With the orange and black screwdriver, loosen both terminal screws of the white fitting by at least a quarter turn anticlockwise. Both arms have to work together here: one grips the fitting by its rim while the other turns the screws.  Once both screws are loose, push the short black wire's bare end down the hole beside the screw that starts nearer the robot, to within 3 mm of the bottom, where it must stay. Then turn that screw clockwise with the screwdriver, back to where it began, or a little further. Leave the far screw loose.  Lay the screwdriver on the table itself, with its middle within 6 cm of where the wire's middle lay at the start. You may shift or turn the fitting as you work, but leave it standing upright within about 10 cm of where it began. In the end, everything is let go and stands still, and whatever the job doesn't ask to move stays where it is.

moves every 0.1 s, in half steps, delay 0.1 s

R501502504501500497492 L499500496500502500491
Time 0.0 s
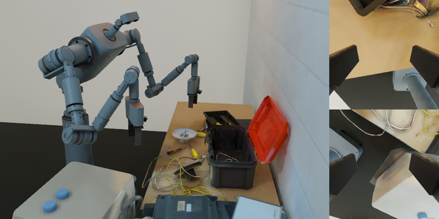C520 R466668597499600504535504406088e415659589 L547692784498600499464499407088e488670811

R507508512503498497492 L496502489500506500491
R521520533507496489489 L484506469500518496488
R533532554512496481491 L476510451502530493490
R546550583519494470488 L461516429505546490487
R558564605522492462490e428566571 L452518411505560485490
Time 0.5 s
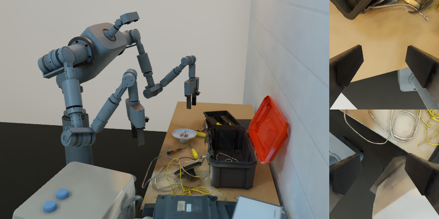C520 R471673604511599508537504407070e410664595 L544693777502600501448502414068e487672812

R562572618525490457489e403568583 L442520400505568483487
R564576621526490456491 L440522394506570483490e477512489
R562578627526490456488 L439522392508572482487e482510485
R562578627526490456491e368534576 L438522391506572483489
R560580627526490456489e378520579 L439522392506570483487
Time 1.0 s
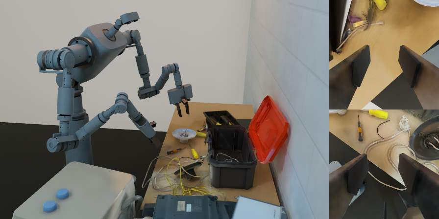C520 R491689635550581531548504412049e385679617 L530698750520598500409518463046e482674811

R556582624525490457491 L437520393506570483490
R556578622525492459489 L441518398507568485488e488504468
R555574614525492463491 L448518404507564485490e477508461
R543558589519494472500 L454514421504548488500
R533542567516496479500 L464510443504536492500
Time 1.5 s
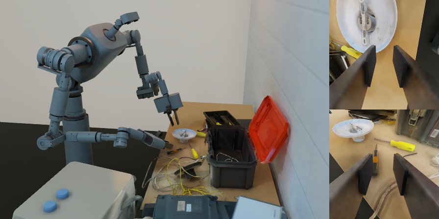C520 R507708664572547550557499418032e365682636 L515703724532594490408533523027e481675806

R519524540510498488500 L481506465502522495500e466510478
R508514521507500495500 L491502482501510497500e449518478
R503506508 L488504490
R501504504 L495502493
L497500497
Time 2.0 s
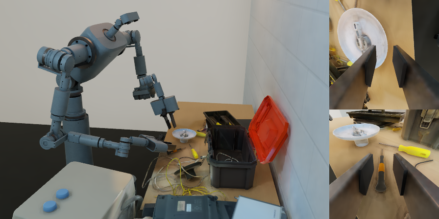C520 R511712671575538554559499419032e365682640 L512704718533593486414536536027e476676802

L497500497
L498500494
L498500494
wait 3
R509510507 L500512500
R516518515 L503524501
R523528521 L505534502e457516505
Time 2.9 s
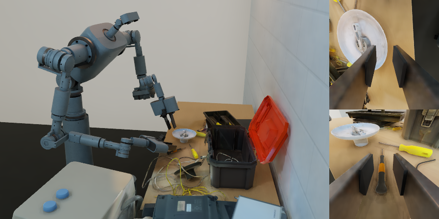C520 R512714673575537554558500419032e366682642 L512705717533593486414536536027e475677802

R524536523 L509540501e448518502
R514526514 L501532497
R504514505 L503518501
R500504500 L502508499
Le483504495
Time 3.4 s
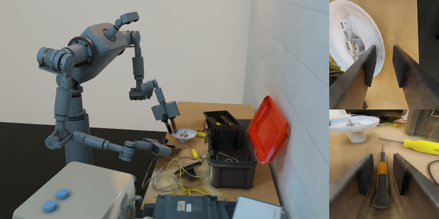C520 R516719676575537554558500419032e370682644 L513712717533593486414536536027e469679803

Le483504495
hold
hold
hold
R500500500500500500468 L500500500500500500473
